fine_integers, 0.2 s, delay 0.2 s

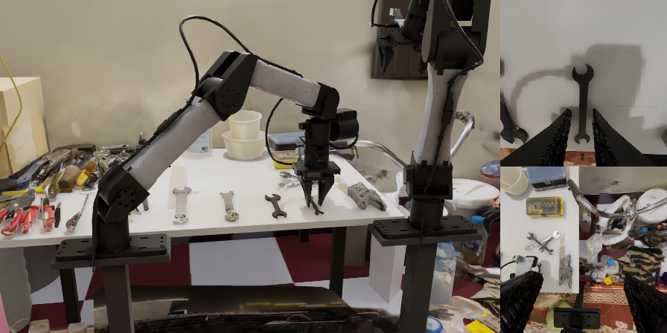R 272 -356 310, 43 2 -90, -2 -100 -3, 94. L 188 -128 13, -1 2 -100, -2 -100 -2, 27. Camera -845 166 456, 94 -13 -32, -14 -99 0
27220,-35635,31034,-30361,419,-6945,9389,18781,-12826,1338,-31248,329,236,2721

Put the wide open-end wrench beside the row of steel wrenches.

27557,-34461,29787,-30508,-182,-6712,5235,19024,-11662,5286,-31266,248,97,3964
